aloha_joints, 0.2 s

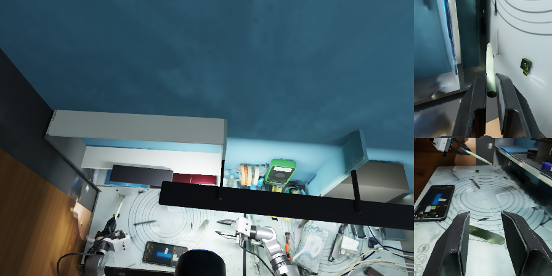R joints -22 -44 30 6 41 -14 60, 231 -39 96, 9 99 -13, 100 -9 -1, 29. L joints 2 25 63 -1 47 -55 -46, 225 342 82, 89 -1 -45, -45 0 -89, 8. Camera 30 1 1137, 47 3 -88, 8 -100 1
[0.043, 0.433, 1.091, -0.014, 0.815, -0.960, -0.803, 0.10, -0.392, -0.762, 0.519, 0.105, 0.720, -0.251, 1.051, 0.36]

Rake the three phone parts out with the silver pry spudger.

[-0.146, 0.425, 0.973, -0.004, 0.986, -0.839, -0.823, 0.00, -0.392, -0.762, 0.519, 0.105, 0.720, -0.251, 1.051, 0.36]
